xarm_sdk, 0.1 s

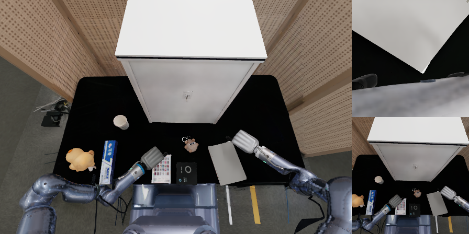R 369 -357 81, -1 -2 -100, 68 74 -2, 92, tips -12 80 134, -17 156 142, -21 85 84, -35 80 71, -51 87 61. L 291 80 16, -1 0 -100, 71 -70 -1, 90, tips -17 83 133, -13 159 137, 6 84 83, 22 84 71, 39 90 64. Camera 193 -25 891, 38 0 -93, -1 -100 0
right.set_servo_cartesian([368.7, -357.1, 81.2, -178.7, 0.2, 137.4])
right.set_gripper_position(812)
right.move_thumb(-11.8, 80.3, 134.4)
right.move_index(-17.3, 156.3, 142.2)
right.move_middle(-20.7, 85.3, 83.9)
right.move_ring(-34.9, 80.5, 71.4)
right.move_little(-51.0, 87.4, 60.6)
left.set_servo_cartesian([291.4, 80.2, 16.0, -179.5, 0.1, 45.4])
left.set_gripper_position(809)
left.move_thumb(-17.5, 83.2, 133.1)
left.move_index(-12.5, 158.7, 136.6)
left.move_middle(6.3, 83.8, 83.3)
left.move_ring(22.4, 84.2, 70.9)
left.move_little(39.4, 90.2, 63.8)

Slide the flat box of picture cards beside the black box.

right.set_servo_cartesian([369.4, -357.1, 72.6, -178.7, 0.2, 137.4])
right.set_gripper_position(842)
right.move_thumb(-11.7, 80.8, 134.0)
right.move_index(-17.5, 155.6, 142.3)
left.set_servo_cartesian([292.6, 82.7, 20.8, -179.4, 0.0, 45.1])
left.set_gripper_position(850)
left.move_thumb(-17.5, 83.3, 133.0)
left.move_index(-12.4, 158.2, 136.7)
